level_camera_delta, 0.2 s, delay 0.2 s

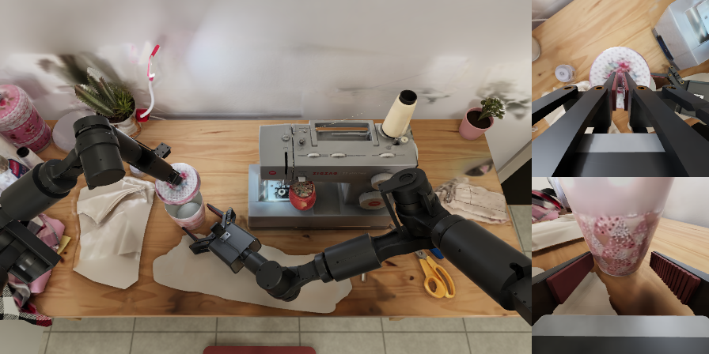R -193 1022 411, -67 40 62, 68 -1 74, 84. L -232 885 463, 16 96 24, 85 -1 -53, 7. Camera 1050, 0 88 47, 100 0 0

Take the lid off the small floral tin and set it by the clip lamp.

R500500500500500500501 L504465548500500500493
